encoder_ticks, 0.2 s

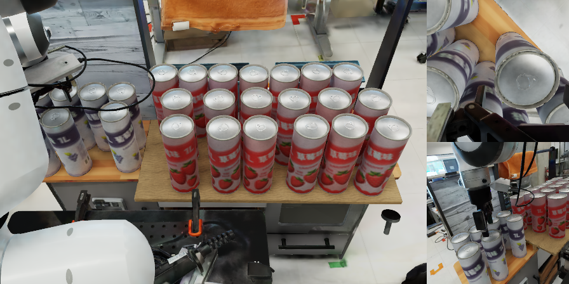R joints 16 32 9 -110 -8 143 -16, 569 269 239, 1 1 -100, -73 69 0, 88. Camera -131 -209 908, 66 6 -75, 5 -100 -4
2236,2409,2150,792,1957,3679,1864,88

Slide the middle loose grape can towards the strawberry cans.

2242,2423,2149,796,1952,3678,1881,89
